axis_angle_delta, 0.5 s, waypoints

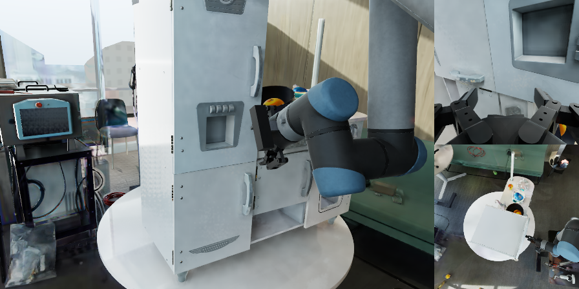R 536 -165 432, 74 -44 -52, 45 -26 85, 83. Camera 175 471 638, 59 -76 -28, -78 -62 3

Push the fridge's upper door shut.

position: -0.2 0.1 0.3; rotation: -0.47 -0.84 0.28 0.1; gripper: 8.5
